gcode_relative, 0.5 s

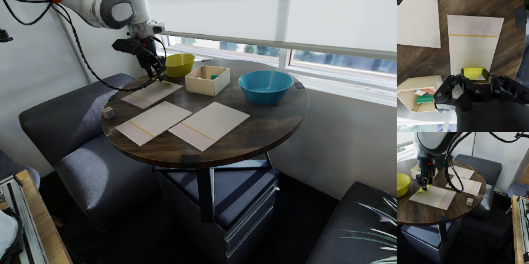R 661 161 57, 9 4 -100, -12 99 2, 59. Camera 232 -584 382, 51 62 -60, 71 -69 -11

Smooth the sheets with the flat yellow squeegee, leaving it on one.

G91 G1 X-62.0 Y0.3 Z1.6 A-0.1 B0.6 C1.2 S18.7
